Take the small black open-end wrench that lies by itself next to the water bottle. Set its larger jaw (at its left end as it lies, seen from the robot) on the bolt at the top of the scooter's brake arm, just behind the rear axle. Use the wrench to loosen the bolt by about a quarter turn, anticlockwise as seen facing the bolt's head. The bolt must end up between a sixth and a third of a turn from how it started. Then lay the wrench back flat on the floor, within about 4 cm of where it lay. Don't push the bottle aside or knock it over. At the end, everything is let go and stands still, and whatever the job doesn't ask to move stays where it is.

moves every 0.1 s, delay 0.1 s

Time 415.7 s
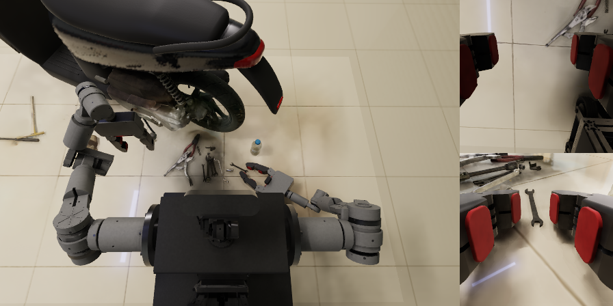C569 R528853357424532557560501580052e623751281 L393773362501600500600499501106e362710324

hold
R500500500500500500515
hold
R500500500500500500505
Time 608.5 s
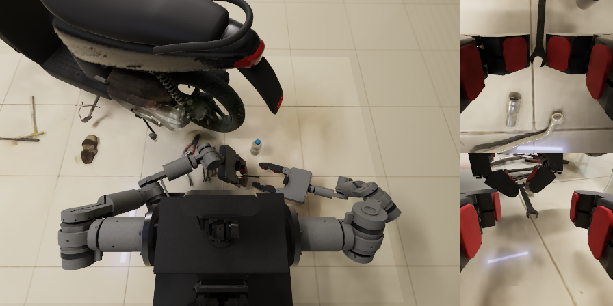C569 R547841344414537535536496593106e642732298 L528849347546589498492501400003e423740307

R501499500495501488500 L500500500500503500498
R502500501495501488500 L501500499500503500498
R501500501495502489500 L501500499500504500498
R501500501495502488500 L500500500500504500498
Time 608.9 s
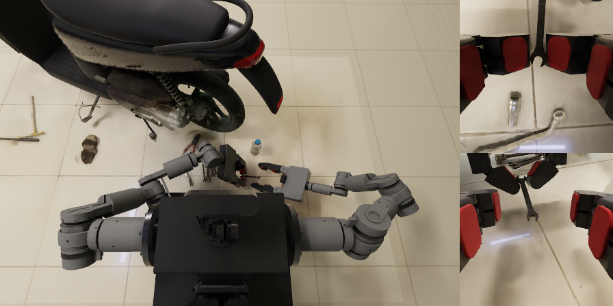C569 R546841344422553533537497593106e651717302 L527849346545589496488501401003e424739308

R500500500494501488500e514479495 L500499500500503500498
R501500500494501489500e512484494 L501499499500503500498
R502500500495502488500 L501500499500504500498
R500500499495502488500 L500500500500504500498
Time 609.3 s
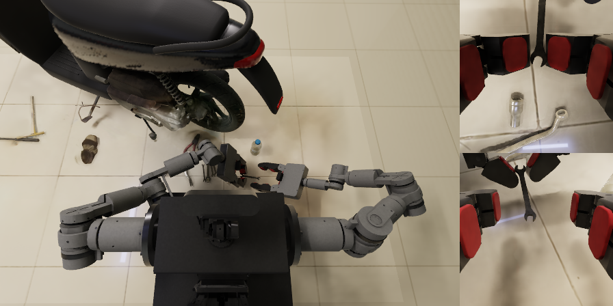C569 R546841343433568529539499592106e656709301 L527849346545589493483501401003e425736310

R500500498495501489500 L500499500500504500498
R500500498495501489500 L500499500500503500498
R500500498495502488500 L501499501501503499498e501492506
R499499498494502488500 L501500500500504499498
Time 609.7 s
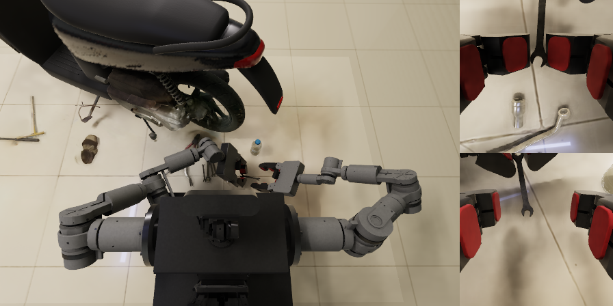C569 R547841343446580525541499591106e656707302 L527849346545589491479501402003e426733313

R500500497496500493500
Re501508494
Re504510489
R501502498
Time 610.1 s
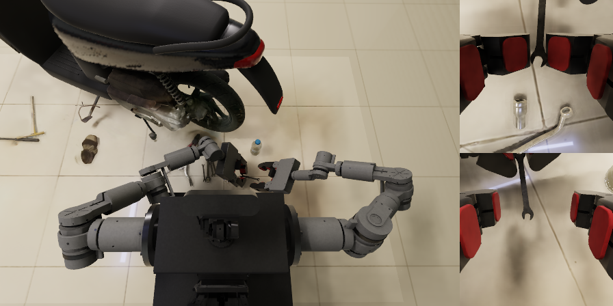C569 R546841342453585522541499591106e654709304 L527849346545589490476501403003e426730315

hold
hold
hold
hold
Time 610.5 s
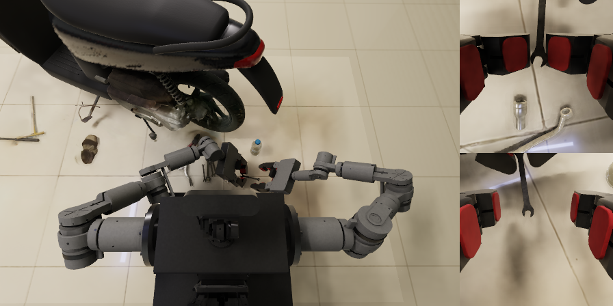C569 R547842342453586522541499591106e654710303 L527849346545589490476501403003e426730315

R498501499
R497501498
R497501497e502511490
R498502498e502513488
R498503497
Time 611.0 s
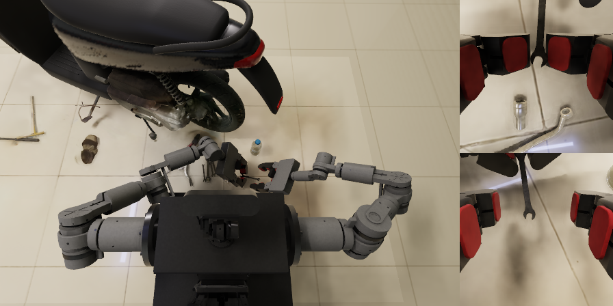C569 R545841342453586522541499591106e654712301 L527849346545589490476501403003e426730315

R498502498
R497501498
R498501499
R498501499e501508492
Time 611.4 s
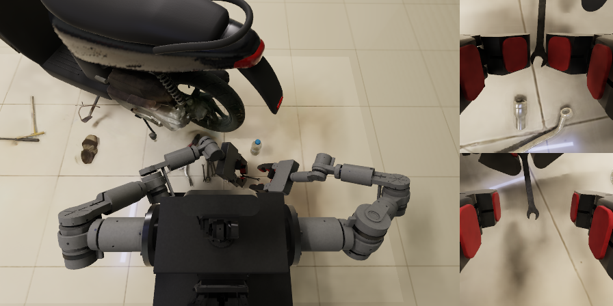C569 R545842341453586522541499591106e654714300 L527849346545589490476501403003e426730315

R498501498e501509491
R498502497
R498502498
R498502498
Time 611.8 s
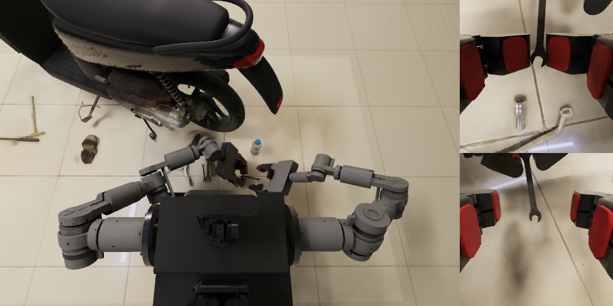C569 R544843340453586522541499591106e654717298 L527849346545589490476501403003e426730315

R499501498
hold
hold
hold
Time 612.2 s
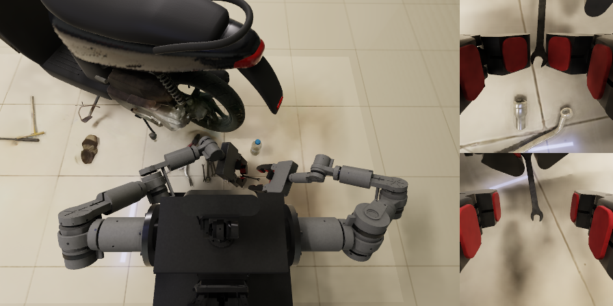C569 R544843340453586522541499591106e654717298 L527849346545589490476501403003e426730315

hold
R500499500
R501497500
R501498500500500500460
R500499500500500500460
R500500500500500500460
R500500500500500500460
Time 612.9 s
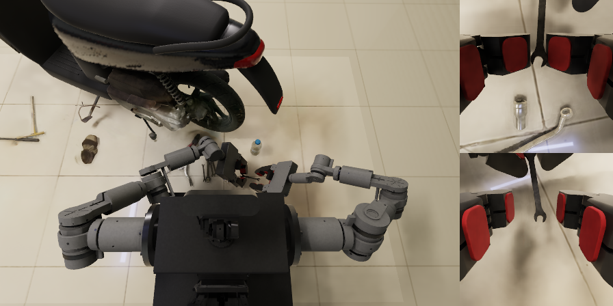C569 R543843339453586521541500591047e654717298 L527849346545589490476501403003e426730315

R500500500500500500488
R500500500500500500489
hold
hold
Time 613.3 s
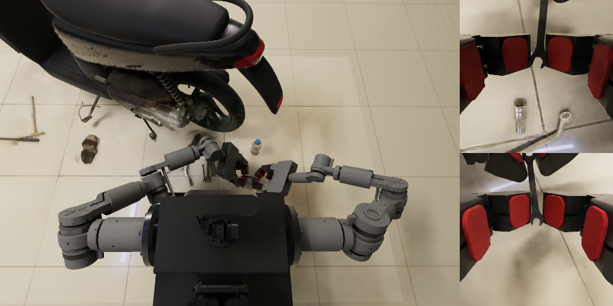C569 R542842340453585522541499591003e654717298 L529848346546588490475502403002e426730315

L498501500
L498501500
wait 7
L498500500500499501540
L498500500500499501540
L497499501500500501540
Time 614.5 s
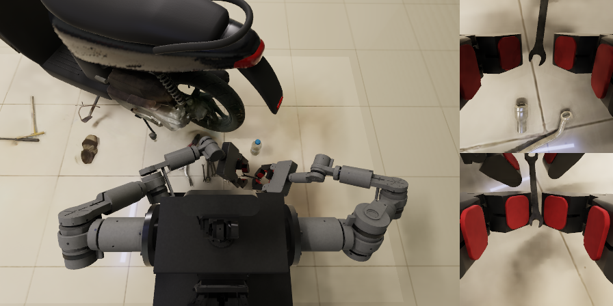C569 R542842340453585522541499591002e654717298 L528848346546588490476502403031e426730315

L499496500500500500540
L498495500500500500540e497509494
L498494500500500500530e498509493
L497495500500500500518
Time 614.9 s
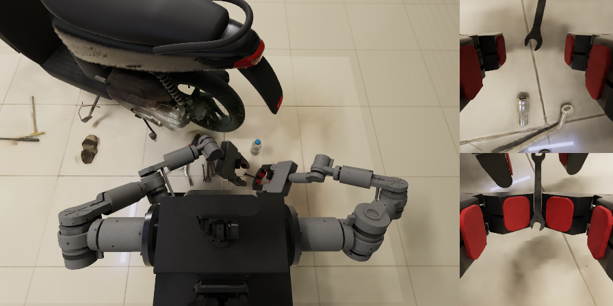C569 R542842339453586521541500591002e654717298 L527847347545589490476502403097e425731315

L498494501500500500507
L498497500
hold
hold
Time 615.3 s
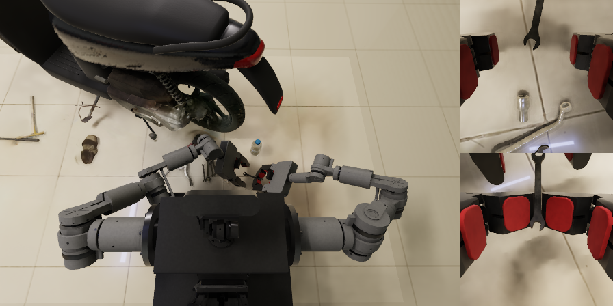C569 R542842339453586521541500591002e654717298 L526845347545589490475502403106e424732314

hold
hold
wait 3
L493486502
L487473503
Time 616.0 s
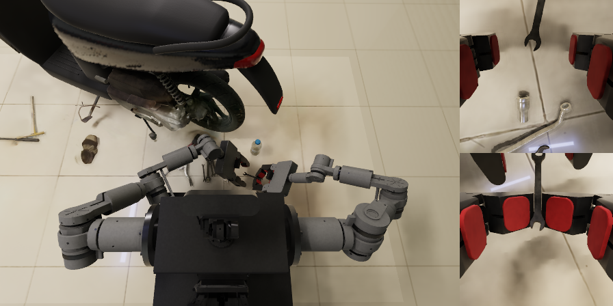C569 R542842339453586521541500591002e654717298 L526844347545589490476501403106e423733315

L481465504
L478460505
L469462503500498501500
L461465501500495503500e471509499
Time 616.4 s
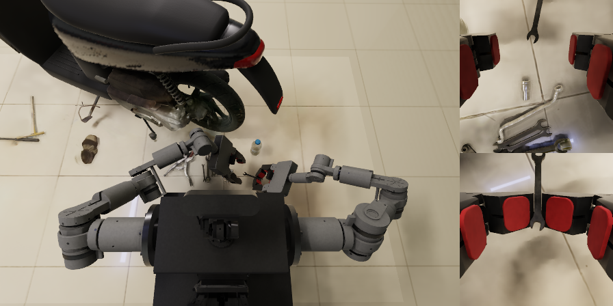C569 R542842339453586521541500591002e654717298 L518829348545589491476502403106e414734317

L456467501500494504500e474508498
L457467501500494504500
L456467501500494504500
L457467501500495503500
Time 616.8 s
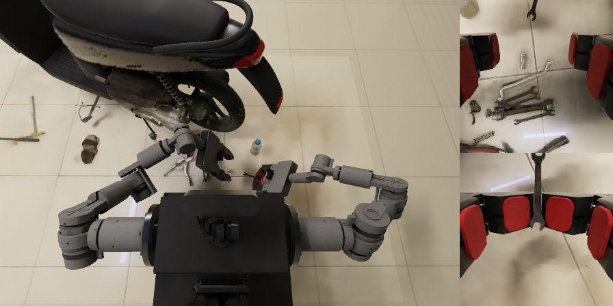C569 R543842339453586521541500591002e654717298 L501815349541591494484500401106e402736317

L457466502500495503500
L457466501500494504500
L458466501500494504500e486494504
L458466501500495503500e487492505
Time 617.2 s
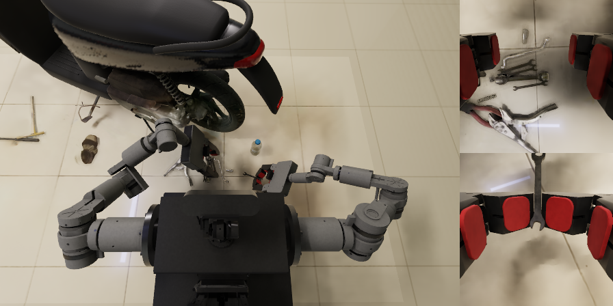C569 R543842339453586521541500591002e654717298 L483800349537593497492500400106e394733320

L458466500500495503500
L458466500501495504500
L458466501501495504500
L458466501500494503500
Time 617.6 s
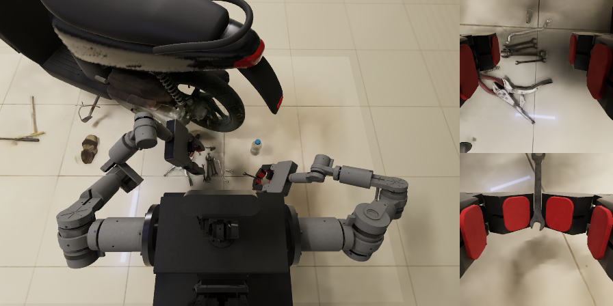C569 R543842339453586521541500591002e654717298 L465786350532595500500500400106e388728323

L458465501500494503500
L458465501500495503500e473469512
L475480501500497502500e479478508
L492494500
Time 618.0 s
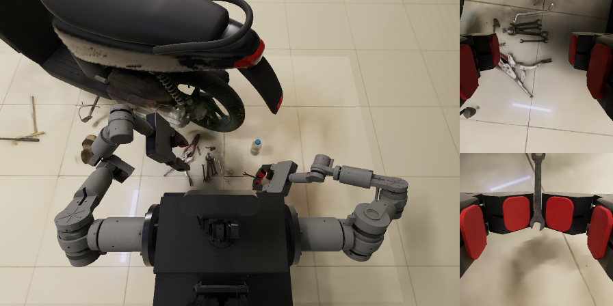C569 R543842339453586521541500591002e654717298 L449773351528596503508501400106e381720327

hold
hold
hold
R497500499500501501499e500501499
R489501499498504504499e497503501
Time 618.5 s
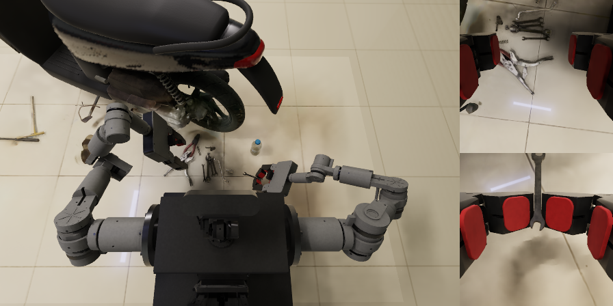C569 R543842340453585522541500591002e653717298 L448772351528596503509501400106e379718327

R478502500495507507499e493506504
R466502500492510510499e488509508
R456500500490514513499e484511510
R450499503489517515499e481513511
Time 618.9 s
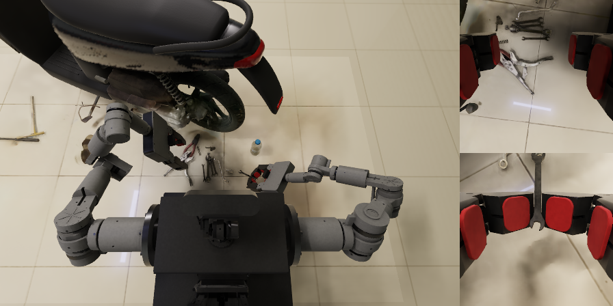C569 R533843341446581522552512585002e650720300 L448772351528596503509501400106e379718327

R445497506487518517499e477515511
R442495511486520519499e474516511
R442492518485523520499e471517511
R443489523485523521499e468517511
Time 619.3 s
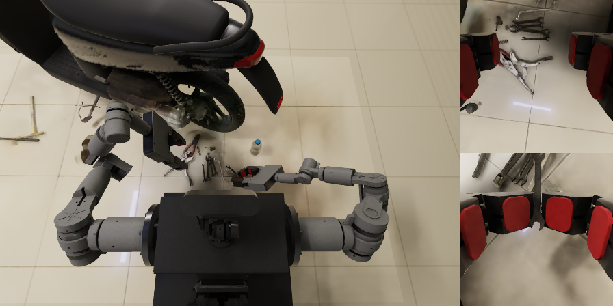C569 R511842345433570524567542562002e640726304 L448772351528596503509501400106e379718327

R445485528486522522499e466516510
R449481535485524523499e464514511
R454476539486523524499e463515507
R459470541488522525499e463515504
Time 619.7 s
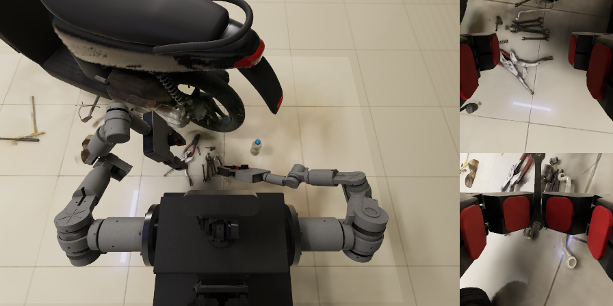C569 R489836357423553535563573527002e626733308 L448772351528596503509501400106e379718327

R464465542490520525499e463513503
R469460542491518525499e463511501
R475457539493516524499e465510499
R479453535495514523499e467508498
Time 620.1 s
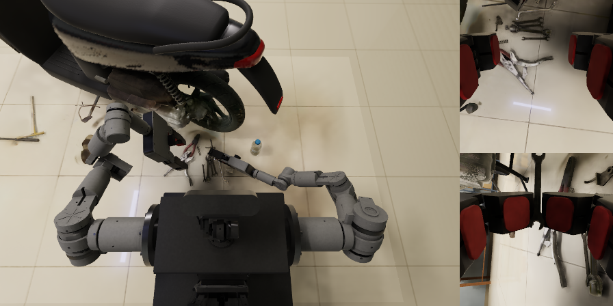C569 R476820376420530552535594500002e611738309 L448772351528596503509501400106e379718327

R484451531496511523499e470507497
R488452525497509521499e473505497
R491456518498507518499e477504497
R494463514499505515499e481503496
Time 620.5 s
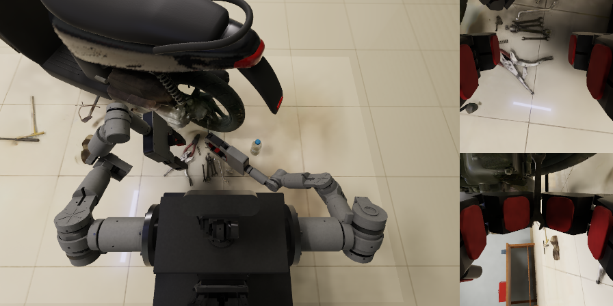C569 R470801388423508564503600492001e600741308 L448772351528596503509501400106e379718327

R496472509500503511499e486503497
R498483505500502506499e492501498
R499494502e497501499
hold
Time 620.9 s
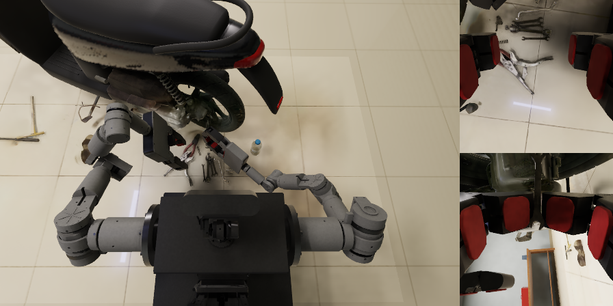C569 R469791391426498567490599491001e595741307 L448772351528596503509501400106e379718327

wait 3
R500500501
R500501502500501500499
R500501503
R500501503500501499499
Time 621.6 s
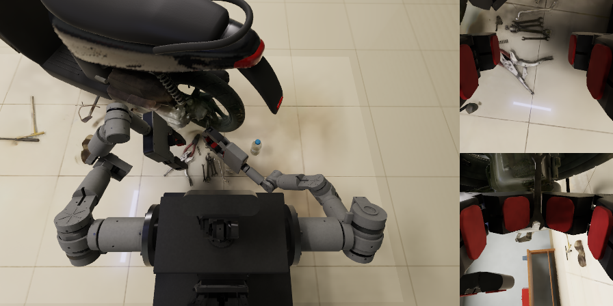C569 R469791391426498567490599491001e594742307 L448772351528596503509501400106e379718327

R501501503
R501501502500501500499
R500501502
R500501503500502500499
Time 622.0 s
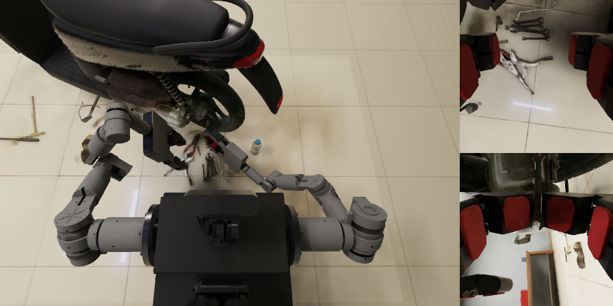C569 R469792392427499568490599491001e594742306 L448772351528596503509501400106e379718327

R500501503
R500501503
R500501503500501499499
R500501502
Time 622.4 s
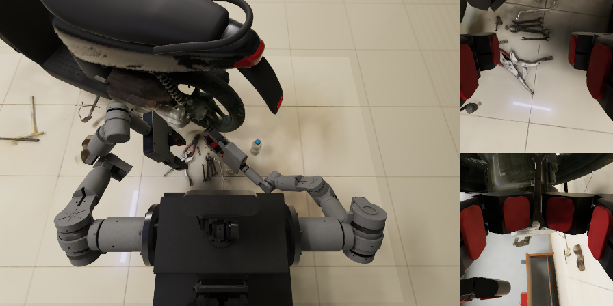C569 R469793393428499570491599491001e593742306 L448772351528596503509501400106e379718327

hold
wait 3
R501501501
R501500502
R500500503
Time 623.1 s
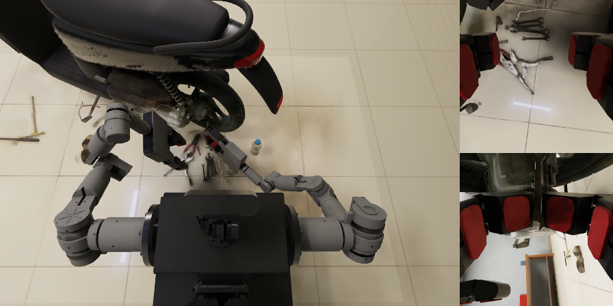C569 R469793394429499570491599492001e593742306 L448772351528596503509501400106e379718327

R500500503
R500500502
R501501502
R501501502
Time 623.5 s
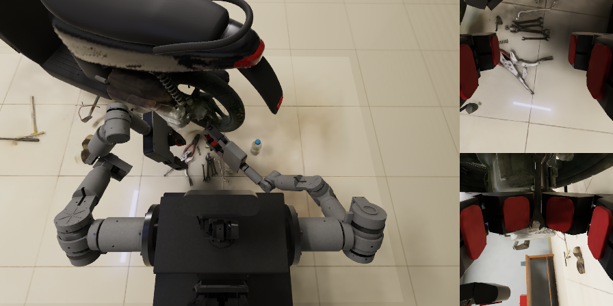C569 R470793395429499570491599491001e592742306 L448772351528596503509501400106e379718327

R501500502
R500500502
R501501502
hold
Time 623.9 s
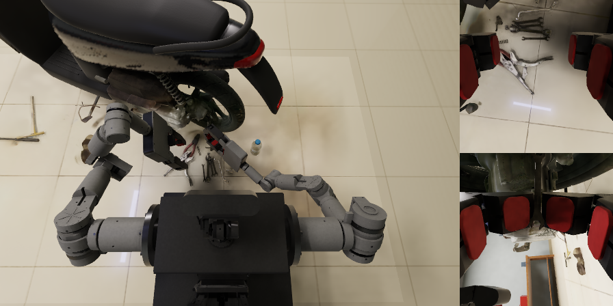C569 R470793396429499570491599491001e592742306 L448772351528596503509501400106e379718327

R501501502
R501501502
R500500500
R500500500
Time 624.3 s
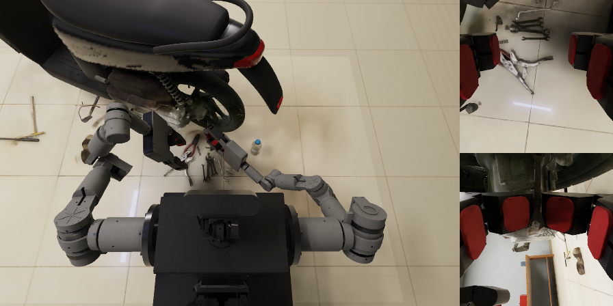C569 R470793397429499570491599492001e592742306 L448772351528596503509501400106e379718327

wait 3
R499501500
hold
R499501500
hold
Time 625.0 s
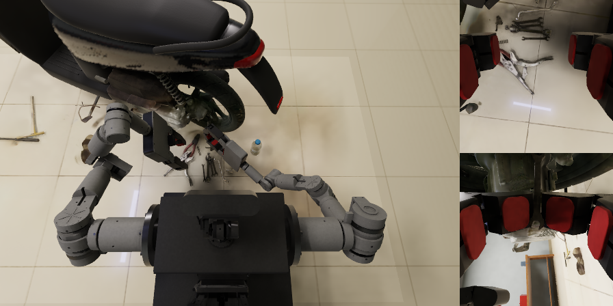C569 R470793397429499570491599492001e591742306 L448772351528596503509501400106e379718327

hold
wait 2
R499500499
R499501499
hold
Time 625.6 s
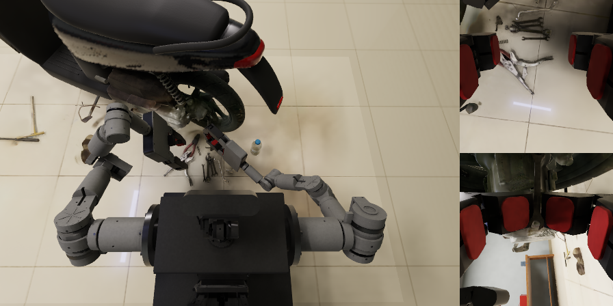C569 R470793397429499570491599492001e591742305 L448772351528596503509501400106e379718327

R500500499
R500500499
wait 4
R500501501
hold
hold
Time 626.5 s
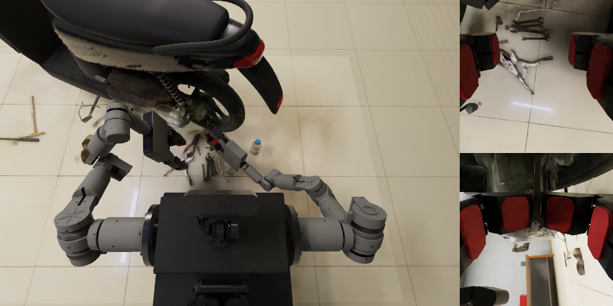C569 R470793397429499570491599492001e591742305 L448772351528596503509501400106e379718327

hold
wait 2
R501499501499500501500
R501498501497500501500
R501498501497500501500
